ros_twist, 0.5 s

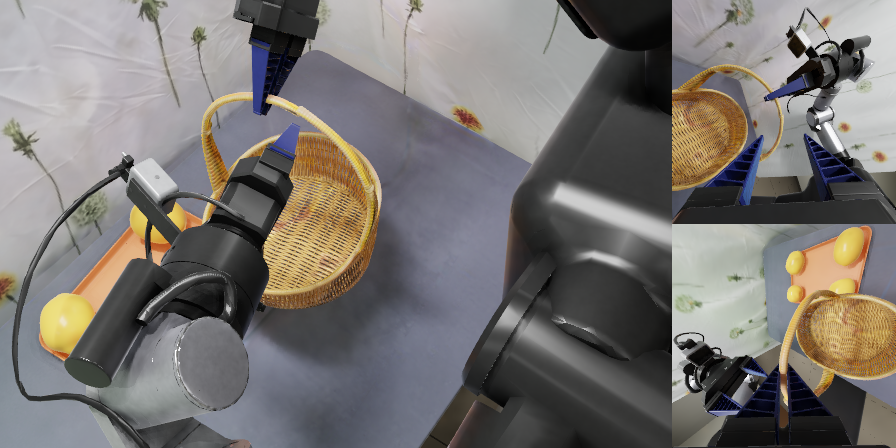R 402 51 384, -8 69 -72, 0 -72 -69, 11. L 332 106 409, 33 -92 -19, -27 -28 92, 61. Camera 42 450 968, 29 -45 -84, -84 -55 0

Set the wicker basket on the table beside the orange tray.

right_twist: {linear: {x: 0.012, y: 0.017, z: 0.012}, angular: {x: 0.00, y: -0.01, z: -0.02}}
right_gripper: {position: 0.000}
left_twist: {linear: {x: 0.000, y: 0.000, z: 0.001}, angular: {x: 0.00, y: 0.00, z: 0.00}}
left_gripper: {position: 0.060}
